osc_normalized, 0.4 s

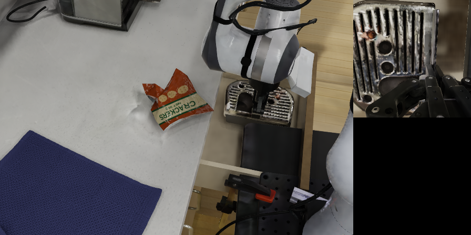R 359 165 97, 0 1 -100, -100 7 0, 6. Camera -391 252 968, 62 10 -77, 16 -99 0

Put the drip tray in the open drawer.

[-0.002, 0.001, -0.067, -0.007, -0.017, -0.003, 1.00]
